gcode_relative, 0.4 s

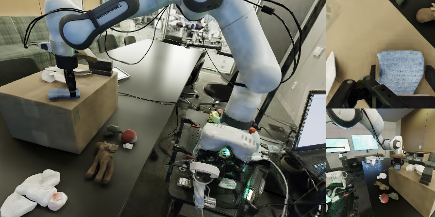R 710 132 282, 0 0 -100, -75 66 0, 75. Camera 199 652 664, 15 -83 -53, -95 -28 16

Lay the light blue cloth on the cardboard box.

G91 G1 X-7.5 Y-1.4 Z40.2 A0.0 B0.0 C0.0 S87.6
